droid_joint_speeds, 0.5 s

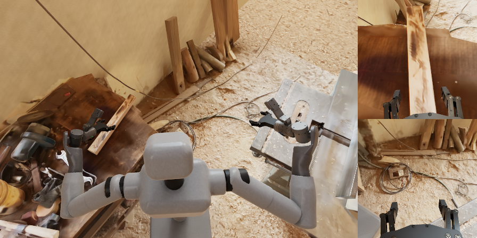R joints -62 57 84 -116 42 45 62, 337 -433 252, 69 35 -63, 53 -84 11, 72. L joints 18 55 -28 -106 -28 45 -48, 440 398 93, 67 -36 -65, -51 -86 -4, 72. Camera -184 -20 1183, 50 -1 -87, -5 -100 -2

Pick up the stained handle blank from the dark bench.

[0.00, 0.00, 0.00, 0.00, 0.00, 0.00, 0.00, 0.00, 0.02, -0.04, 0.05, 0.03, 0.03, -0.07, 0.02, 0.00]
